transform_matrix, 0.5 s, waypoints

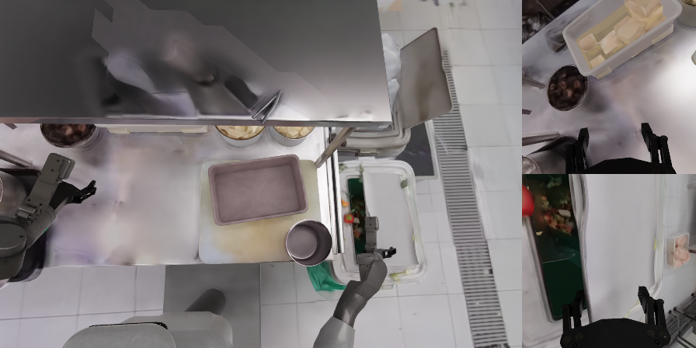R 227 -652 -103, 21 -52 -83, 0 -85 53, 72. L 405 247 297, 68 -3 -73, -35 -89 -29, 71. Camera 225 -158 1054, 24 -5 -97, -1 -100 5
right matrix: 0.978 0.003 0.207 0.227 0.113 -0.848 -0.518 -0.652 0.174 0.530 -0.830 -0.103; gripper: 0.072
left matrix: 0.645 -0.351 0.679 0.405 -0.454 -0.890 -0.029 0.247 0.615 -0.290 -0.733 0.297; gripper: 0.071

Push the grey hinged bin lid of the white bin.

right matrix: 0.980 0.002 0.200 0.229 0.108 -0.849 -0.518 -0.630 0.169 0.529 -0.832 -0.126
left matrix: 0.644 -0.351 0.680 0.405 -0.453 -0.891 -0.030 0.247 0.616 -0.289 -0.733 0.297; gripper: 0.072
